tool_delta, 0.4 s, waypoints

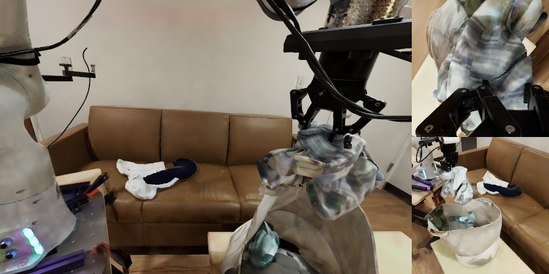R 223 108 296, -1 100 1, -64 -1 77, 41. Camera 722, 3 36 93, 100 -7 0

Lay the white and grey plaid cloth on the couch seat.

R439609493501494497461
